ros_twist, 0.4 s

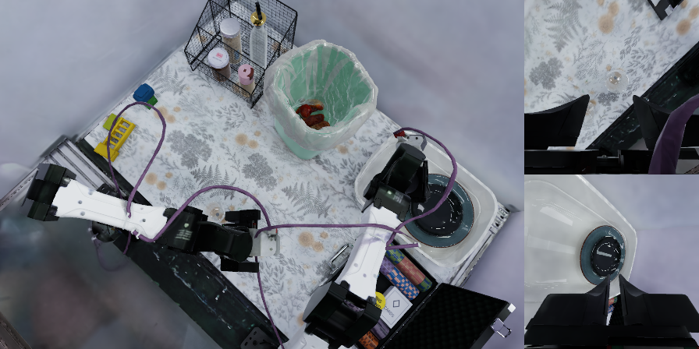R 577 -304 154, 68 -44 -58, 22 -64 74, 17. L 183 -41 131, 36 -44 -82, -77 -63 0, 86. Camera 188 -95 963, 18 16 -97, 66 -75 0

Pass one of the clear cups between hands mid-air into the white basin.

right_twist: {linear: {x: 0.000, y: 0.000, z: 0.000}, angular: {x: 0.00, y: 0.00, z: 0.00}}
right_gripper: {position: 0.018}
left_twist: {linear: {x: 0.002, y: -0.014, z: -0.026}, angular: {x: 0.00, y: 0.01, z: -0.03}}
left_gripper: {position: 0.087}
